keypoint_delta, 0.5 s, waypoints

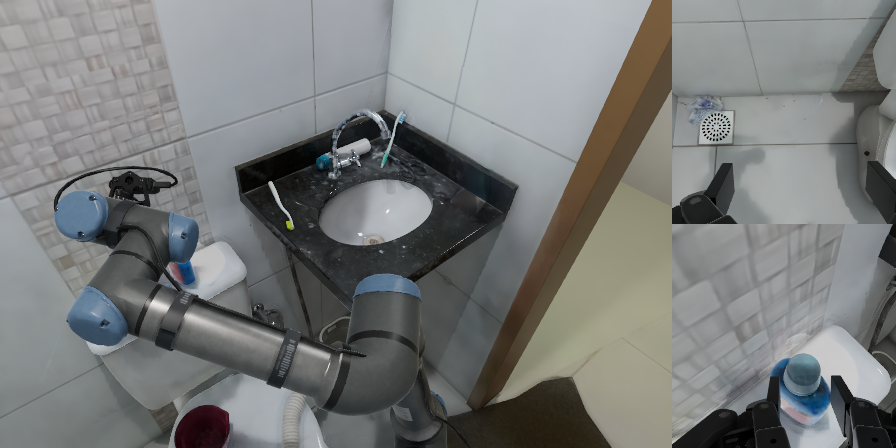R -374 654 675, -1 75 66, 100 2 -1, 36. L -580 771 186, -29 88 38, 80 0 60, 87. Camera 701, 0 68 74, 100 -1 0

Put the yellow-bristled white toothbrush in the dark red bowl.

R553491507449495476435498510 L500500500504500503496500497
